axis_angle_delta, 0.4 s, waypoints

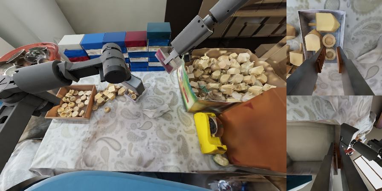R 541 -32 275, -8 60 -80, -76 48 44, 2. L 518 116 72, 18 -9 -98, -50 -86 -1, 19. Base. Head 7 60. Camera 226 9 541, 49 11 -86, 13 -99 -5

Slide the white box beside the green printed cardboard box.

right position: 0.0 0.1 0.0; rotation: 0.10 0.69 0.71 0.1; gripper: 0.0
left position: -2.4 -1.7 0.0; rotation: -0.51 -0.86 -0.01 21.0; gripper: 1.7
base: 0.0 0.0 0.2
